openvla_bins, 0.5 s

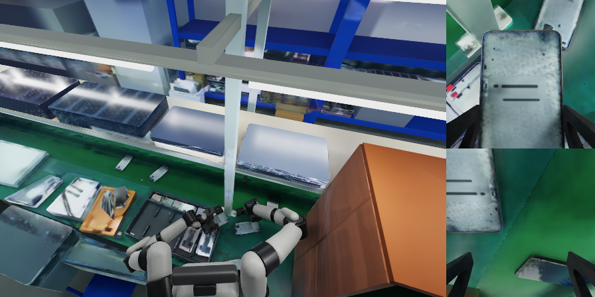R 209 413 1248, 28 61 74, -14 -74 66, 89. L -49 429 1153, 47 42 77, 47 62 -63, 76. Camera 1264, 0 -67 -74

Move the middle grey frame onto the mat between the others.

128 128 128 128 128 128 255 159 153 108 128 144 145 178
